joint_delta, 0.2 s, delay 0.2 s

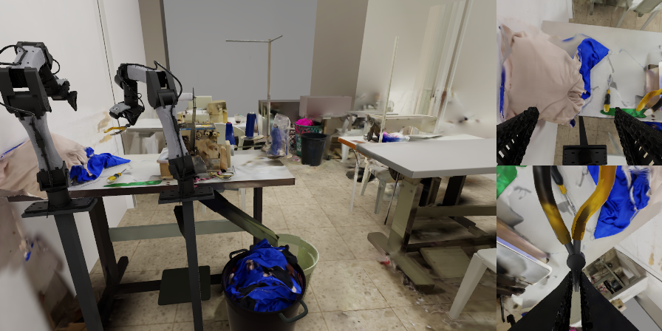R joints 34 108 116 -78 4 -106, 351 12 248, 32 15 -94, 59 74 32, 11. L joints 12 76 100 -83 7 10, 279 259 329, 51 -2 -86, -1 -100 1, 94. Camera -947 -256 466, 92 -21 -34, -22 -98 0

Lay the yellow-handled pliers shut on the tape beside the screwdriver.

R515602367509510390489
